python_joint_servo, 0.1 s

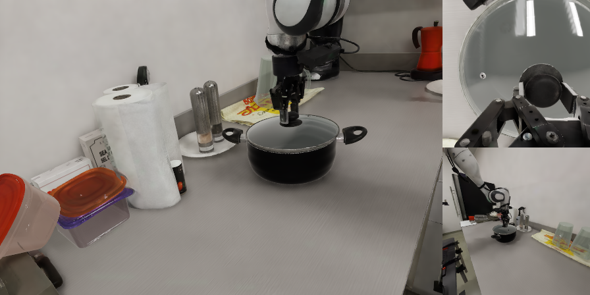R joints -7 23 0 -115 -2 137 0, 596 -64 150, -3 1 -100, 6 100 0, 45. Camera 248 590 436, 61 -66 -44, -77 -63 -13
arm.servo_j([-0.119, 0.397, 0.008, -2.013, -0.031, 2.399, 0.002])
arm.gripper.move(0.045)

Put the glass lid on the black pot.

arm.servo_j([-0.116, 0.401, 0.006, -2.024, -0.035, 2.441, 0.006])
arm.gripper.move(0.005)
